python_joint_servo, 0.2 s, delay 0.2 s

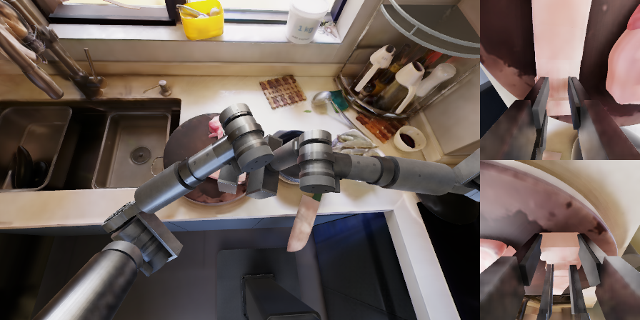R joints -19 104 7 -70 -114 -73 5, 448 118 55, 9 36 -93, -98 22 -1, 32. L joints -130 -94 146 -98 -35 120 -145, 454 155 64, 1 0 -100, 97 -25 1, 17. Camera 249 172 654, 40 -6 -92, -4 -100 5
right.servo_j([-0.335, 1.815, 0.123, -1.222, -1.983, -1.267, 0.085])
right.gripper.move(0.032)
left.servo_j([-2.261, -1.647, 2.551, -1.710, -0.605, 2.095, -2.534])
left.gripper.move(0.017)

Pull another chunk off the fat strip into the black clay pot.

right.servo_j([-0.333, 1.774, 0.120, -1.296, -1.987, -1.278, 0.118])
right.gripper.move(0.030)
left.servo_j([-2.255, -1.652, 2.542, -1.711, -0.592, 2.103, -2.525])
left.gripper.move(0.016)
